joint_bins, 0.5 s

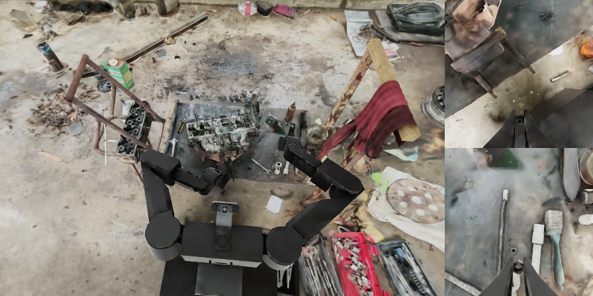R joints -88 48 92 -98 -92 -58 57, 546 -292 127, 46 -8 -88, -14 -99 2, 11. L joints 76 -23 -93 134 67 78 -69, 349 22 97, 41 -28 -87, -54 -84 2, 8. Camera -180 -4 1205, 54 4 -84, 9 -100 1

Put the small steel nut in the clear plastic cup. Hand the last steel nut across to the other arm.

123 125 129 166 129 139 133 0 126 148 130 108 130 104 132 0
